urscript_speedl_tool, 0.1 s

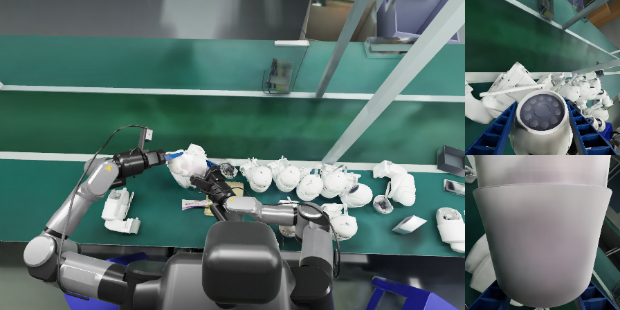R -139 1034 428, -53 34 78, 52 -59 62, 58. L -227 918 430, 67 56 48, 71 -67 -20, 65. Camera 1243, 0 91 42, 100 0 0

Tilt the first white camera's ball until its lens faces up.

speedl(in_tool([0.002, 0.001, 0.005, 0.00, 0.00, 0.00]), a=5) # right
rq_move(212) # right
speedl(in_tool([-0.008, -0.001, -0.027, -0.01, 0.72, 0.00]), a=5) # left
rq_move(194) # left
